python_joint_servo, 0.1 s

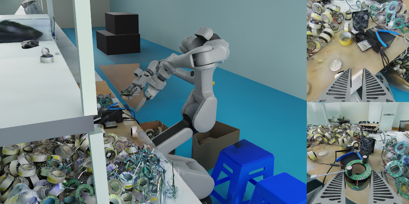R joints -120 -6 42 -144 2 -43 62, 409 -314 130, 79 39 -48, 44 -90 0, 74. L joints -19 57 116 -147 -127 18 57, 422 7 158, 47 -32 -82, -56 -83 0, 33. Camera 912 1626 816, -32 -88 -34, -94 34 0
right.servo_j([-2.086, -0.100, 0.726, -2.508, 0.033, -0.746, 1.082])
right.gripper.move(0.074)
left.servo_j([-0.335, 0.993, 2.021, -2.570, -2.214, 0.316, 1.001])
left.gripper.move(0.033)

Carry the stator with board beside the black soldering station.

right.servo_j([-2.043, -0.139, 0.741, -2.365, 0.038, -0.655, 1.103])
right.gripper.move(0.068)
left.gripper.move(0.034)
